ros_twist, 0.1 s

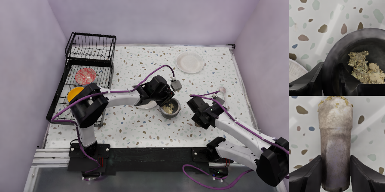R 163 -255 59, 44 -30 -84, -60 -80 -3, 35. L 266 -81 82, 36 -68 -64, -88 -47 1, 19. Camera -195 32 942, 49 1 -87, 4 -100 1

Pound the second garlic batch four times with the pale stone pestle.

right_twist: {linear: {x: -0.004, y: -0.010, z: -0.071}, angular: {x: -0.23, y: -0.09, z: 0.08}}
right_gripper: {position: 0.000}
left_twist: {linear: {x: 0.000, y: 0.000, z: 0.000}, angular: {x: 0.00, y: 0.00, z: 0.00}}
left_gripper: {position: 0.000}
